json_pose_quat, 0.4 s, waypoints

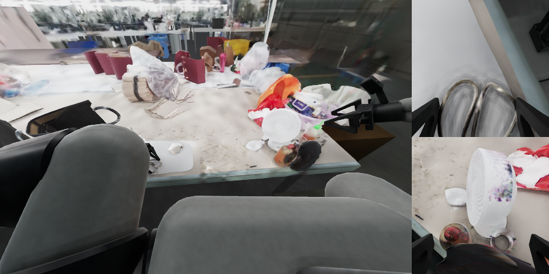R 429 -393 261, 58 54 -61, 68 -74 0, 89. L 375 308 22, -16 -68 -71, -97 24 -1, 70. Base. Camera 63 61 532, 70 1 -71, 1 -100 0
{"right": {"position": [0.429, -0.393, 0.261], "rotation": [0.161, -0.837, -0.325, -0.409], "gripper": 0.089}, "left": {"position": [0.375, 0.308, 0.022], "rotation": [0.296, 0.569, -0.729, 0.238], "gripper": 0.070}, "base": [0.000, 0.000, 0.000]}

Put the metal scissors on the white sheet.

{"right": {"rotation": [0.161, -0.838, -0.324, -0.409], "gripper": 0.088}, "left": {"position": [0.375, 0.309, 0.022], "rotation": [0.296, 0.569, -0.730, 0.237], "gripper": 0.036}}
